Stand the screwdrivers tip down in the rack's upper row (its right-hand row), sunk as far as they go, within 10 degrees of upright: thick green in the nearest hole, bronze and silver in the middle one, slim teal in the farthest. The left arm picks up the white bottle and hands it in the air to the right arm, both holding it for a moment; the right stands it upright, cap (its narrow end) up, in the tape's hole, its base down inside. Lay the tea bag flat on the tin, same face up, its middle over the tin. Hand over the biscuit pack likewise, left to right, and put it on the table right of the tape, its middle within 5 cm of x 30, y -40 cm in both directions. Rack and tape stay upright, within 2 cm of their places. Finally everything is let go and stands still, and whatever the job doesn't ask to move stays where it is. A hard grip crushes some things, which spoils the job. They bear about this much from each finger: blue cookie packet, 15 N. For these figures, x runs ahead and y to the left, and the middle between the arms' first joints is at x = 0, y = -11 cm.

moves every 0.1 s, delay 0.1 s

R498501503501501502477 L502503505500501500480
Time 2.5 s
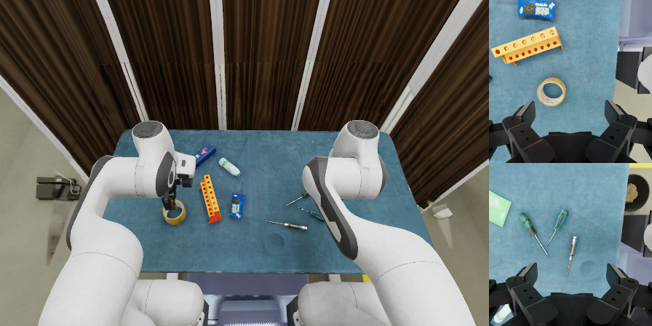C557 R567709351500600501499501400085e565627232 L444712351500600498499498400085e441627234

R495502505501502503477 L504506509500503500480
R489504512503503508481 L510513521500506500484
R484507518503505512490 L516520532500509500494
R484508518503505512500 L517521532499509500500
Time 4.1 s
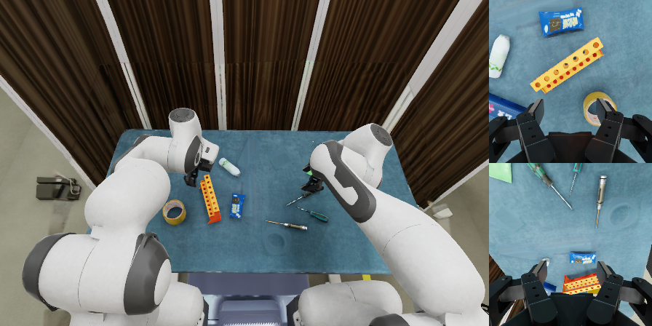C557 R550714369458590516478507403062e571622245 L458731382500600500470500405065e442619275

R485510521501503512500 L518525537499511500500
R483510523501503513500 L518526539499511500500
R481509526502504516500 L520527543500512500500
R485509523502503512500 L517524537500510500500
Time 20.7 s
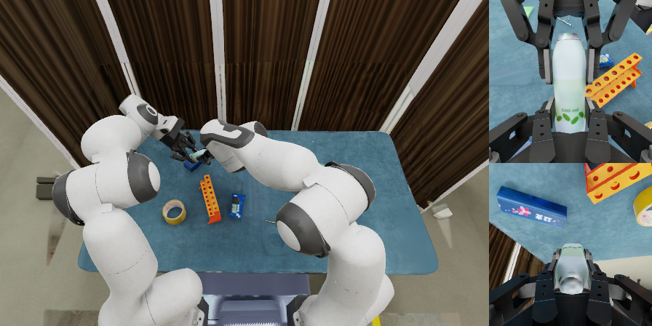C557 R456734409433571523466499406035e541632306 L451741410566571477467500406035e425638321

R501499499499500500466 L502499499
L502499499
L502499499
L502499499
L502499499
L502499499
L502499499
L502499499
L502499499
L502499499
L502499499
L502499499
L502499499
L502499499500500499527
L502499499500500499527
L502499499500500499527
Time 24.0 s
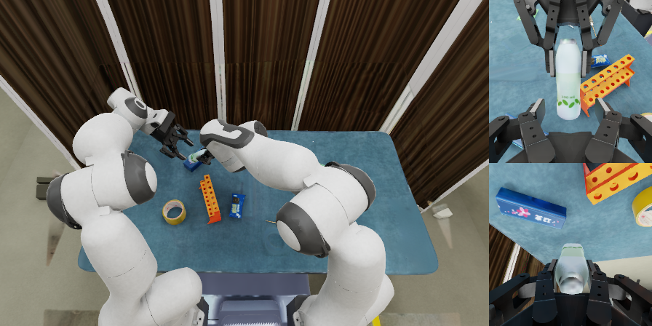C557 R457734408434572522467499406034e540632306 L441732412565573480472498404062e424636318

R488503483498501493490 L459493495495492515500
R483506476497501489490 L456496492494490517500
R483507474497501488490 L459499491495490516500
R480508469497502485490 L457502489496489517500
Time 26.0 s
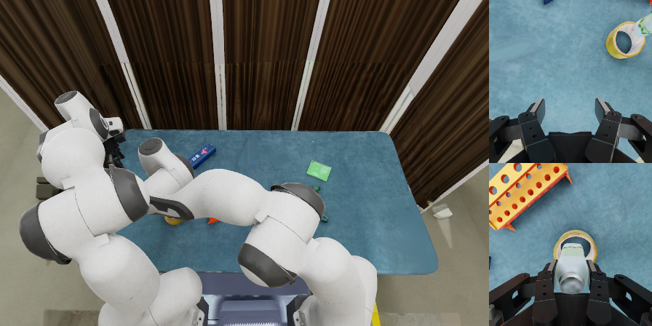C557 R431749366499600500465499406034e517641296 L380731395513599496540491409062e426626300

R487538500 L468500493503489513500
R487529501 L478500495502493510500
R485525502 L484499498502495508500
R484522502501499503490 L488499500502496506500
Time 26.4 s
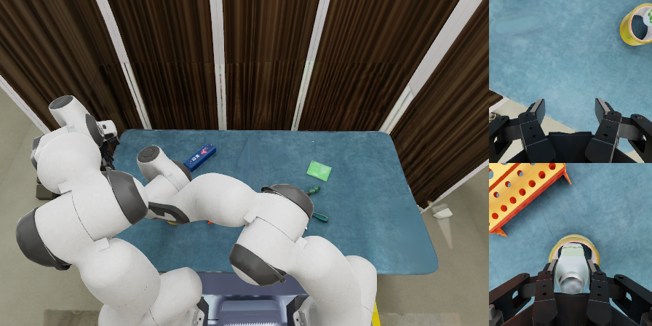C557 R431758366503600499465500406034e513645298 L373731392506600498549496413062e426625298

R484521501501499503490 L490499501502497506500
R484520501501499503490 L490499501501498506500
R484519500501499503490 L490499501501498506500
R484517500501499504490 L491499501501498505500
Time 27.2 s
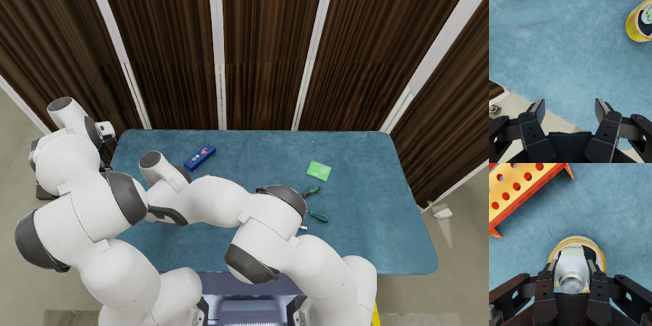C557 R431765366504600500465501406034e511648299 L371731392503600499551497414062e426624297

R485511498500499504490 L495499503501500504500
R485509498500499504490 L496499502501500504500
R484507499500499504490 L498500502
R484507499500499504490 L500500501
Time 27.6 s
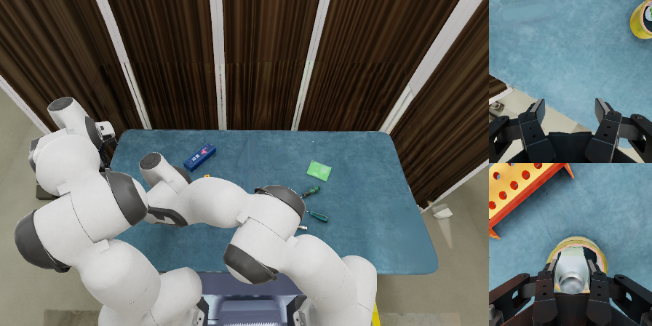C557 R431766366504600500465501406034e511648299 L369731392500600500551500414062e426624297

R484507499500499504490 L502500501
R487507498500499504490 L502500501
R490506499
R495506499
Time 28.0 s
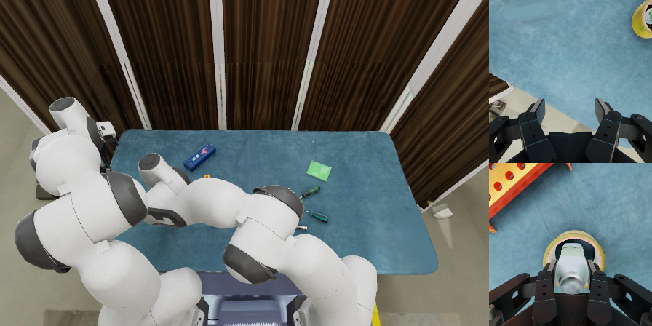C557 R428766366501600500465501406034e510649299 L370731392500600500551500414062e427624297

R498506499
R499506499
R500506499
R500505499
R500505499500499500528
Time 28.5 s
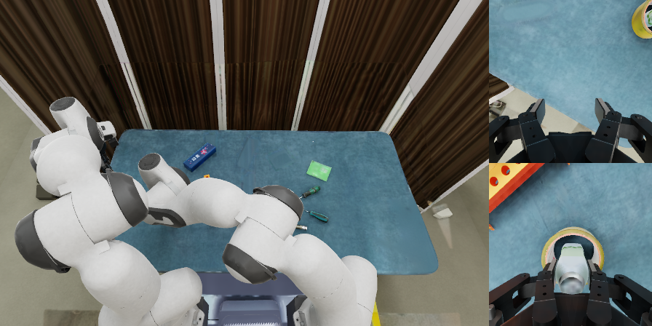C557 R427766366500600500465500406034e510649299 L370731393499600500551500414062e427624297

R500505499500499500528
R500505499500499500528
R501504499500499500520
R502500500500499500511
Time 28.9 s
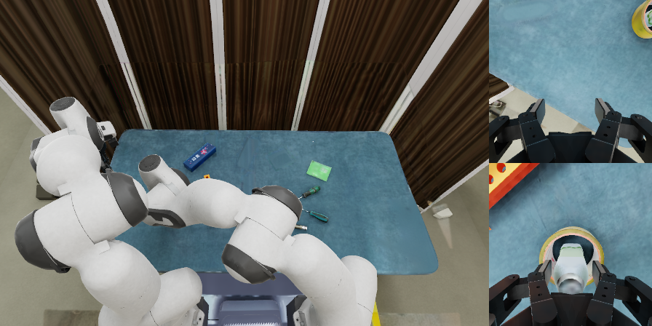C557 R427768366500600500465500406060e509650299 L370731392499600500551500414062e427624297

R501496500
R501495500
R502495500
R503496499
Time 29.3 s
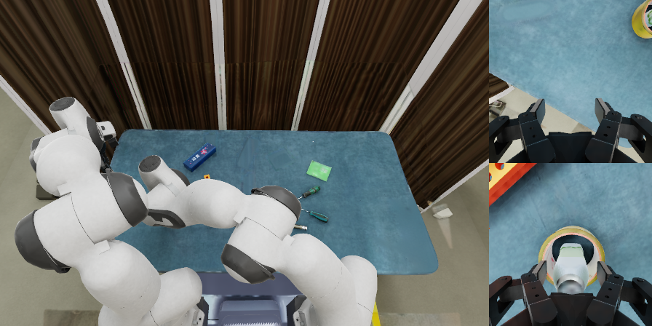C557 R427768366500600500466500406063e509650300 L370731392499600500551500414062e427624297

R503497499
R503497499
R503497499
R503497499
R504492498
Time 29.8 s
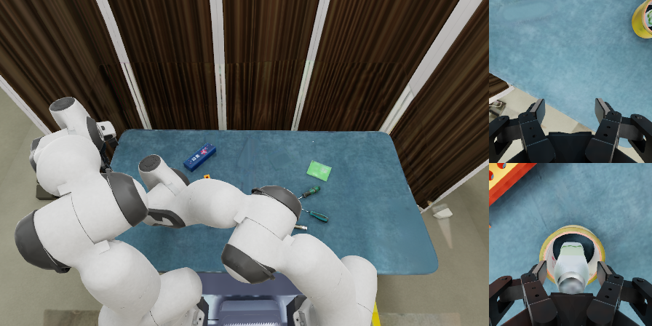C557 R427767366499600501466500406063e510650299 L370731392499600500551500414062e427624297

R504487498
R504474497
R505462496
R505463496
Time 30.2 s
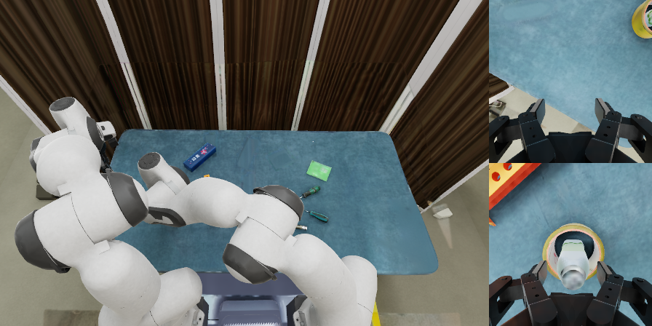C557 R426762367498600500465500406062e511648299 L370731392499600500551500414062e427624297

R512460498498500498500 L504501501500499499460
R519460500 L508502501500498499460
R521468502498500498500 L510502501501497499460
R531475504498500499500 L520504503501494499460
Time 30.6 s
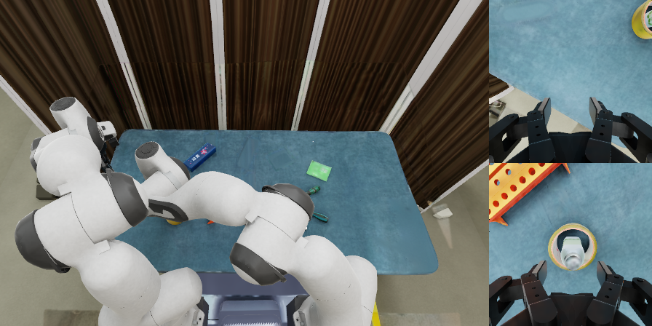C557 R428750367498600499465498406062e516643298 L371731393500600500552500415039e427624297

R541482505497500499500 L529505504502491498461
R544488504497500499500 L533505505503490498471
R549490504496501500460 L540505505504488497481
R550490503496501500460 L546505505504486497491
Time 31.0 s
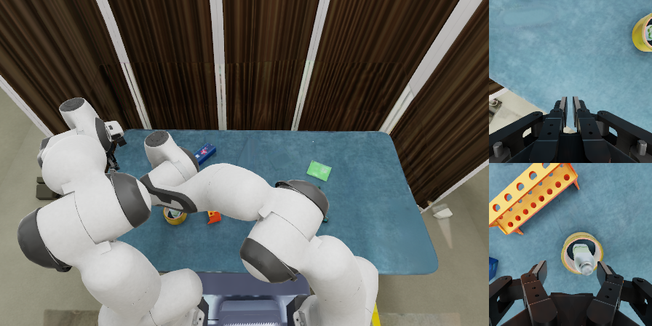C557 R438744371497600497465496406059e522638297 L378734395500600501559501419001e429624296

R549490502495501501460 L547505505504486497500
R550490501495500501460 L550505505505485496500
R551490501495500501460 L550505505505485496500
R549490501495500501470 L548505504505485496499
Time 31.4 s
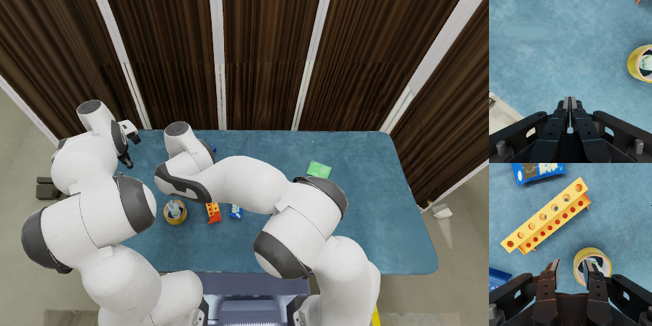C557 R453741375496600493464492407016e530633297 L393736397501600505570502429002e432623295

R550491501495501501479 L548505504504484496499
R550491501495501501489 L549505505504484496499
R548492501496501501500 L548505505504485496499
R548494502496501501500 L549505505504485495499
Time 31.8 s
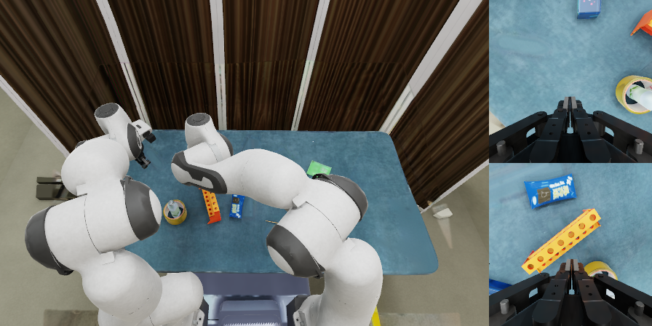C557 R467738378494599489464488408001e537629297 L406739399503600508580503439002e434622293

R548495502495500501500 L549506505504484495499
R547496502495500501499 L546505505503484495499
R548498502495501501499 L547505505503484495499
R548499503496501502499 L548505505503484495499
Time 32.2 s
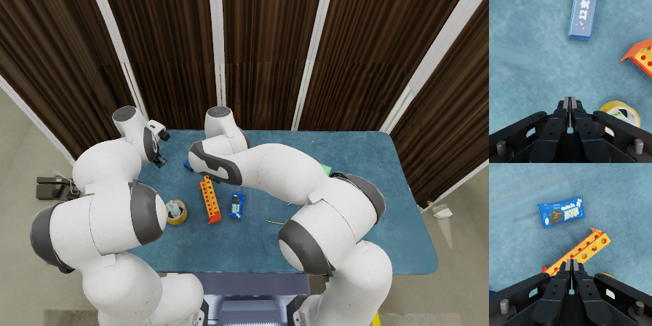C557 R481737382493599486463484408001e542627296 L419741402505599511587501452002e437622293

R546500502496501502499 L546505505503485495499
R547500503495501501499 L547506505503485495499
R548500503495500501499 L547506506503485495499
R545500503495500501499 L546506506503485495499
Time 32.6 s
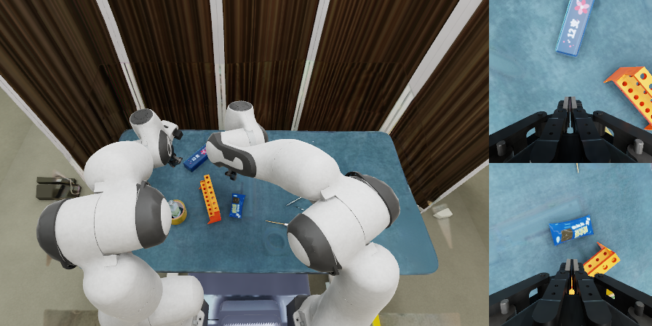C557 R495737385491598482463480409001e547626297 L433743404506599515593500464002e439622293

R546500504496501501499 L547507507503485494499
R546500504495501501499 L547508507503484494499
R544500504495501502499 L545509508502485494499
R545500505495501502499 L546511509502484494499
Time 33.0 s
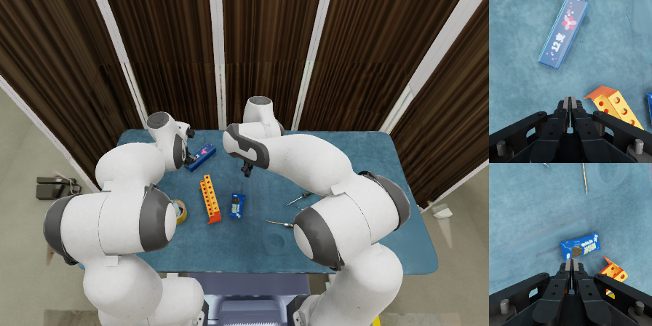C557 R507737387489597479463476410001e550626298 L444744405507598518597497475002e441622294

R546500506496501502499 L547512510502484493499
R544500505496500501499 L546513511502485493499
R545500506495500501499 L547514511501485493499
R545500506495500501499 L548514511501485493499
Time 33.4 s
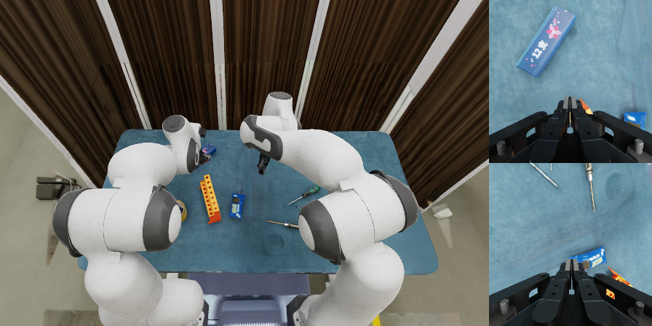C557 R521737390487596476463473411001e553626299 L457746407509597522599493489002e443623296

R543500508495501501499 L546513511501485493499
R543499511495501501499 L547512513501485493499
R544500513495501501499 L548512514501485493499
R542501515495501500499 L546512515501485494499
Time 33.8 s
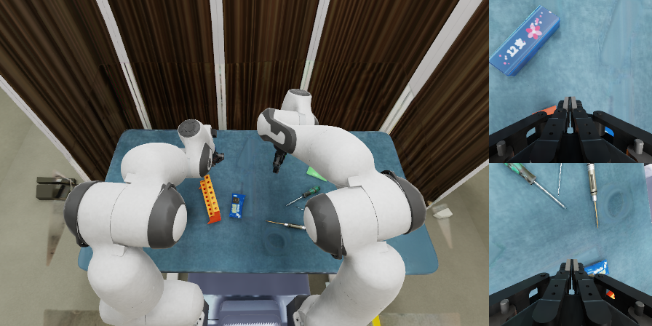C557 R534736392485595473463469413001e556626301 L470749408512596525599487503002e446624300

R544503517495500500499 L547512516501486494499
R545504517494500500499 L548513517501485494499
R543505517494500499499 L545513517501486494499
R544508518494501499499 L545513518501485494499
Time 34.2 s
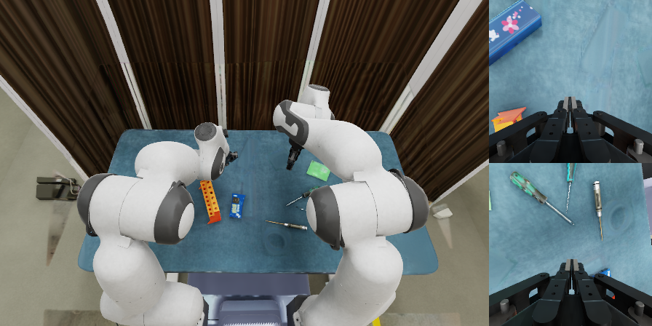C557 R548735395483594470463465414001e558627304 L485751410514595528597482516002e449626303

R544510519494501499499 L545514518501485493499
R542512518494500500499 L543514518501486494499
R542517518494500500499 L544514518500486494499
R542522518494500500499 L545514518500485493499
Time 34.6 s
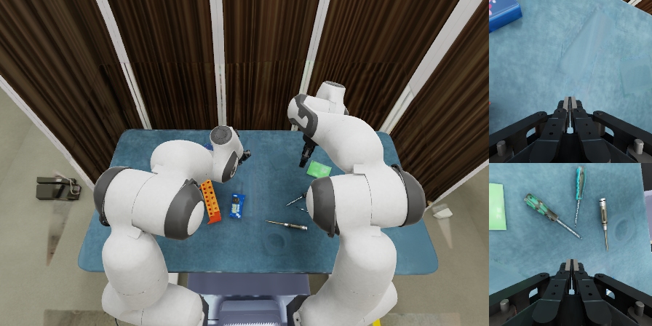C557 R560737398481592467463462415001e559630310 L498753412515594531593476528002e454629308

R540524517494500499499 L543513519501486494499
R540528517494500499499 L544514519501486494499
R539530517494500499499 L545515519501486494499
R538530516494500500499 L544515518501486493499
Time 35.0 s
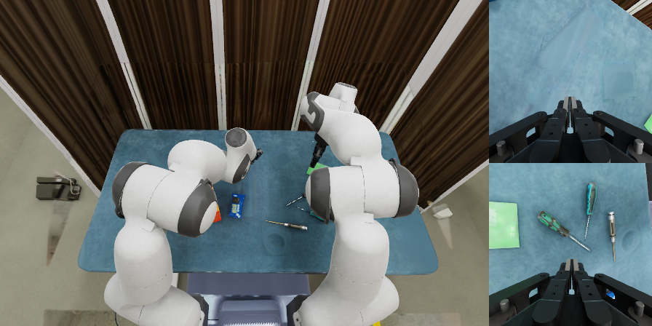C557 R572743401480591464463459417001e561635318 L511755414517593534587470540002e461632311

R539531516493500500499 L545515519501486493499
R540532517493500500499 L546515519501485493499
R539531517494500500499 L544515519500486493499
R539532517494500500499 L546515519500486493499
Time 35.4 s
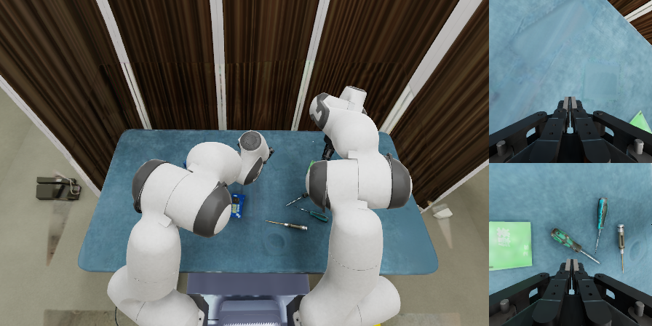C557 R585752404478589460463455419001e564643327 L525758416519591537578463551002e469637314

R539533517493500500499 L547515519500485492499
R537532517493500500499 L545515520501485492499
R536535517494500500499 L547516519501485492499
R536538517494500500499 L549516519500485492499
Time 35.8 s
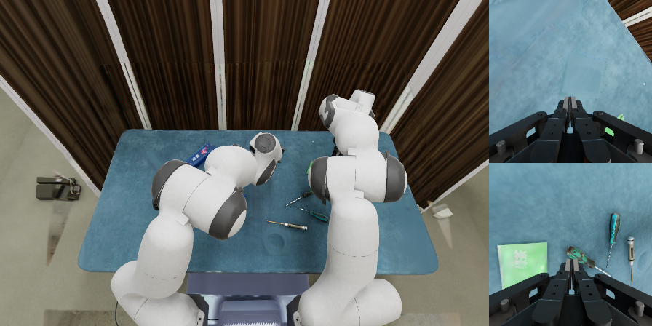C557 R596760407477587457463451421001e568652335 L538760419520589540568458560002e478643315

R532537516494500500499 L547516519500486492499
R526538514495500500499 L548516519500486492499
R521539513495500500499 L548517520500485492499
R515537511496500500499 L545517519500486492499
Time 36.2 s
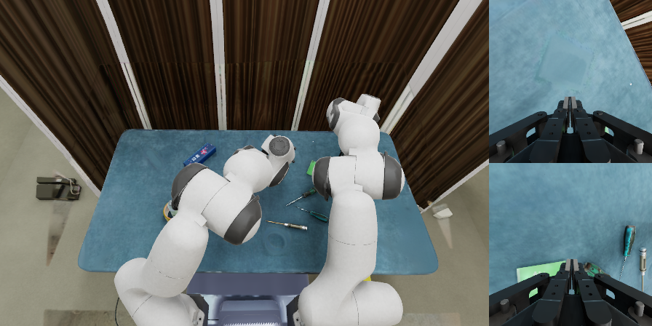C557 R604769409476586455463449423001e573662340 L551762421522587543556452568002e487650315

R510533509497500500499 L546520518500486492499
R506527508 L544523517500487492499
R503521506 L540524517499488493499
R502515506 L532527515499490495499
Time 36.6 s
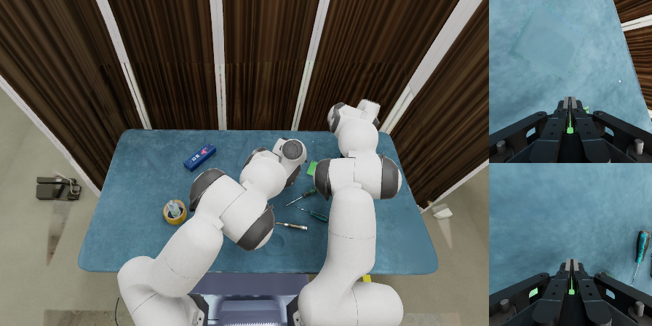C557 R605775410475585454463448423001e575667343 L562765423524586546546449572002e493656315

R501510506 L523527514499492496499
R502508506 L516527513499493497499
R502507505 L512524511499494498499
R502507504 L509520510499495498499
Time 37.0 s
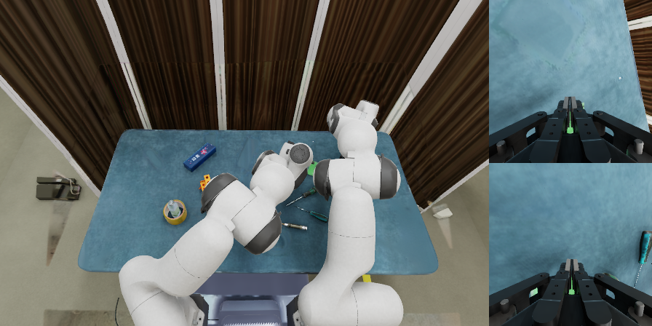C557 R605776410476585454463448423001e575669343 L568771425524585547540447575002e498664316

R502508504 L508516508499496498499
R502507503 L506515507499497499499
R502505502 L504515507499497499499
R501502500 L503517506499497499499
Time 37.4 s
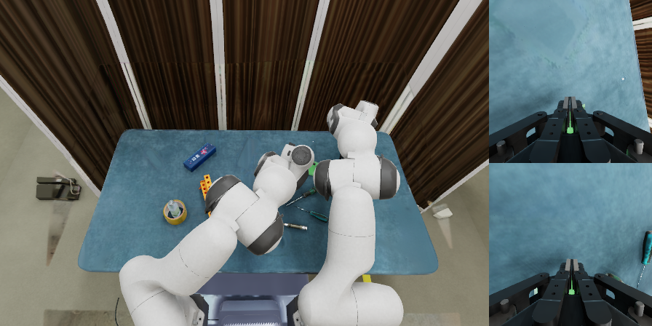C557 R606778411476585453464447423001e576670344 L569773426524585548539447575002e499667316

L502518505499497499499
R500498500 L502515505
R500497499 L502512505
R500498499 L502509506
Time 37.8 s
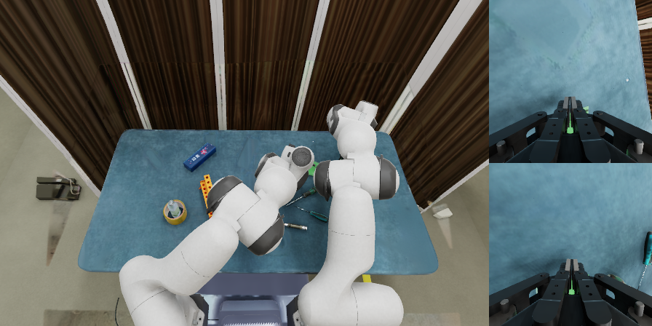C557 R606778412476585453463447423001e576671344 L569776425523585547539447575002e500668317

R500499498 L502508505
R500499498 L502508505
R500499498 L501508504
R500499498 L501506503
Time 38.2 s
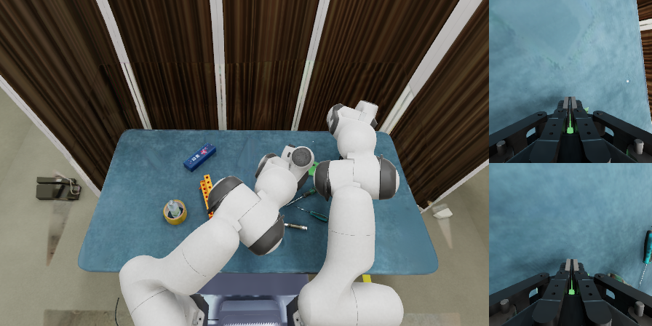C557 R606778412476585453463447424001e576671344 L569777426523585547537447576002e500670317

R500499498 L501503502
R500499498
hold
L499498499
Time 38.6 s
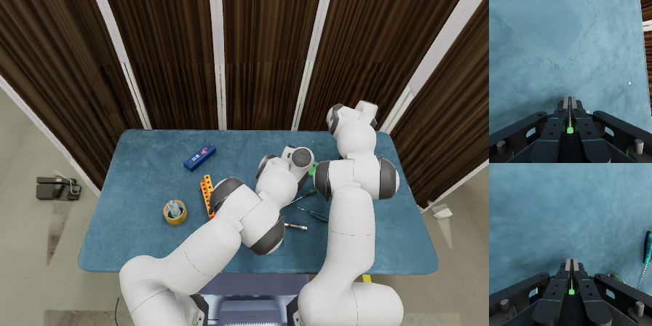C557 R606778412476585453463447424001e576671344 L570778427523585548537447576002e501671318

L499499499
L499499498
L499500498
L499500498
L498500498
L498500499
L498500499
L498500499
L498500498
L498500498
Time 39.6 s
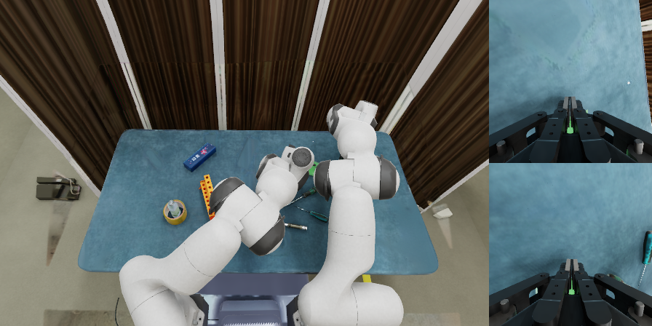C557 R606778411476585453463447424001e576671344 L570778427523585548537447576002e501671318

L498500498
L499499499
hold
L500498499
L500498499
R500503502 L500499500
R500505502 L501501500
R500509502 L502503501
R500512502 L504506503
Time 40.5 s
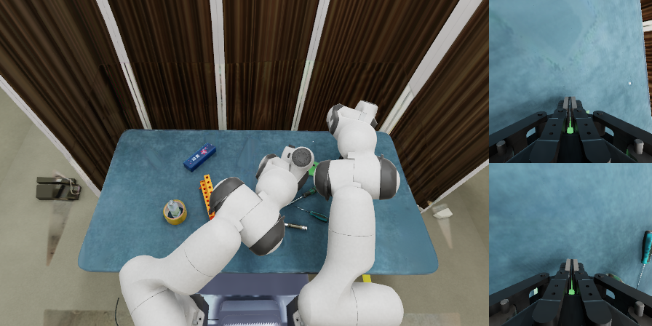C557 R605778411476585452463447424001e576670344 L570778427523585547537447577002e501671318

R500516502 L504509503
R501519502 L505512504
R501521502 L506514505
R501522502 L507516506
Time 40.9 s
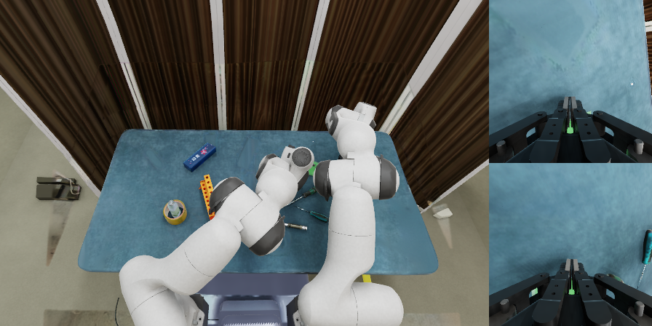C557 R604780410475584452463446424001e576671344 L569779427522586547537448577002e501671318

R502519502 L508515506
R502516503 L509513507
R503514503 L509511508
R503514503 L509510508
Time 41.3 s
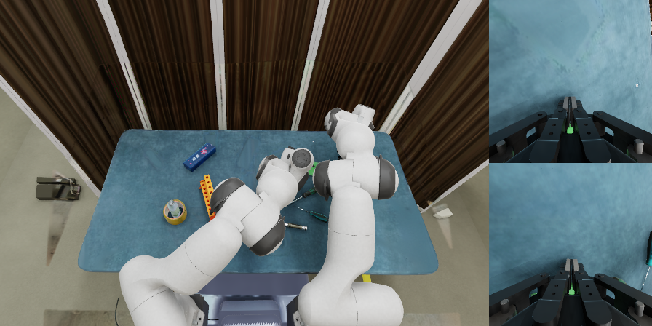C557 R604782410475584452463446424001e576671344 L569781427522586547537448577002e501673318

R501514504 L510511507
R499514505 L512512507
R496514506 L514513506
R494514508 L516514505
